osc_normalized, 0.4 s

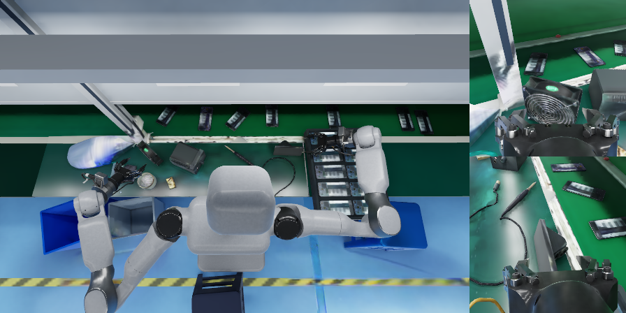R 388 -385 118, 14 70 -70, 99 -16 4, 76. L 295 455 144, 75 -30 -58, -37 -93 1, 88. Camera -36 -21 1188, 32 0 -95, -1 -100 0

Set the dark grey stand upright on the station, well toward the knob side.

[0.044, 0.031, -0.010, -0.056, 0.047, 0.138, -0.71, 0.000, 0.000, 0.000, 0.000, 0.000, 0.000, -1.00]
